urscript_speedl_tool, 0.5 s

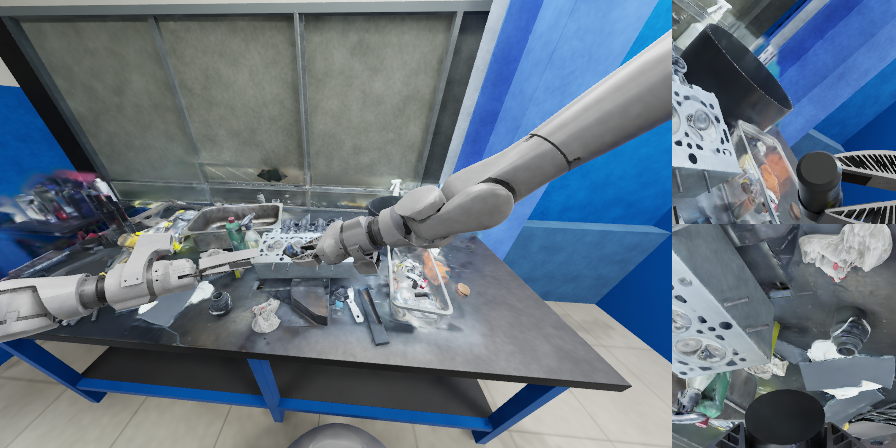R -91 331 403, -72 56 41, -35 21 -91, 40. L -216 325 373, 82 17 54, 47 -73 -50, 114. Base. Camera 665, 1 50 86, 100 -2 0

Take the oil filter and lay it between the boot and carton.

speedl(in_tool([0.000, 0.000, 0.000, 0.00, 0.00, 0.00]), a=5) # right
rq_move(185) # right
speedl(in_tool([0.002, 0.054, 0.017, -0.12, -0.06, -0.06]), a=5) # left
rq_move(11) # left
set_base([0.000, 0.000, 0.000])
